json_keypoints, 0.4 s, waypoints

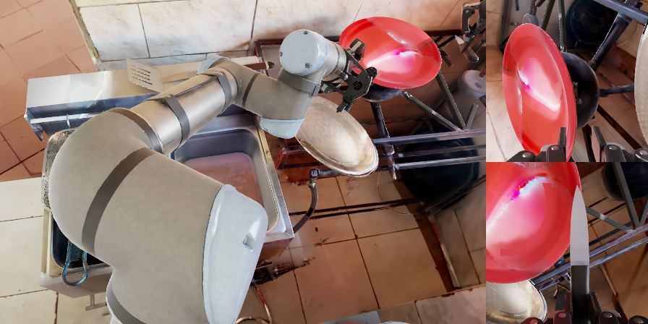R 547 -677 1123, -7 5 -100, -50 -87 -1, 19. L 603 -450 1022, 38 -67 -64, -31 55 -77, 28. Camera 74 -27 1630, 46 -16 -87, -20 -98 7
{"right": {"points": [555.5, -683.3, 1242.6, 556.5, -660.4, 1123.2, 537.2, -694.0, 1122.9]}, "left": {"points": [557.5, -368.9, 1098.5, 595.7, -436.3, 1003.8, 610.5, -462.8, 1040.6]}}

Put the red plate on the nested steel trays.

{"right": {"points": [558.1, -697.1, 1243.2, 553.0, -681.7, 1123.8, 542.2, -698.7, 1123.8]}, "left": {"points": [562.6, -380.6, 1099.8, 601.4, -448.1, 1005.3, 616.6, -474.4, 1042.6]}}
